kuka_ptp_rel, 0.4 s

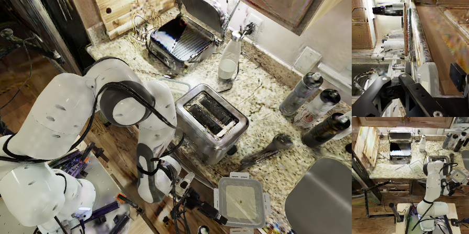R joints 1 52 -26 -135 -122 107 105, 344 -438 6, 23 -97 -3, 0 3 -100, 56. Camera 196 -345 872, 32 35 -88, 73 -68 0

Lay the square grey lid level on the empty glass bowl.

PTP_REL {A1 -0.15, A2 -0.11, A3 0.20, A4 -0.10, A5 -0.02, A6 -0.17, A7 -0.05}
GRIP(56.4)
